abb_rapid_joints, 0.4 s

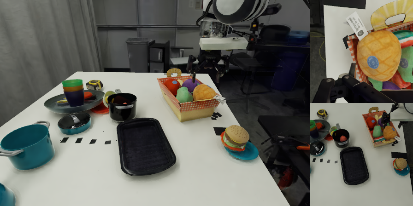R joints -23 11 -13 -134 5 146 46, 420 -302 143, 0 0 -100, 99 10 0, 88. Camera 566 340 399, 7 -87 -48, -100 -8 0
MoveAbsJ [-22.7,11.4,-12.8,-134.1,5.1,146.3,45.5], vmax, fine, tool0;
g_MoveTo 88.0;

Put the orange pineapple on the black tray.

MoveAbsJ [-23.2,15.1,-11.9,-133.6,6.6,149.3,42.6], vmax, fine, tool0;
